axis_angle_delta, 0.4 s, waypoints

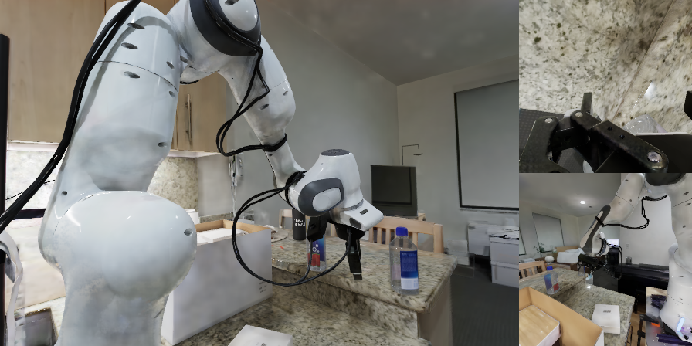R 601 -40 196, 41 6 -91, 83 40 40, 88. Camera -90 -342 455, 72 70 2, 70 -72 -3

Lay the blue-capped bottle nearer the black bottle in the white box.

position: 2.1 -3.8 3.8; rotation: -0.72 -0.36 0.60 35.9; gripper: 8.8
